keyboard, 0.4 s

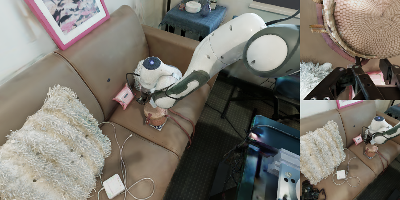R -23 759 558, -8 98 18, -70 8 -71, 37. Camera 862, 0 80 60, 100 0 0

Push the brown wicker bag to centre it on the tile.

-
